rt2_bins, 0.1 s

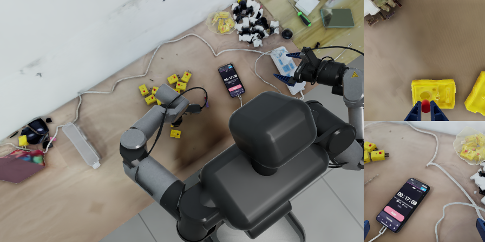R 241 -408 248, 75 32 -57, 37 -93 -3, 101. L 357 56 45, 0 -2 -100, -91 42 -1, 8. Camera 78 207 1336, 19 -13 -97, -57 -82 0

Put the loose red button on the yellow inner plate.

0 128 128 128 128 128 128 0 129 129 128 128 128 128 250
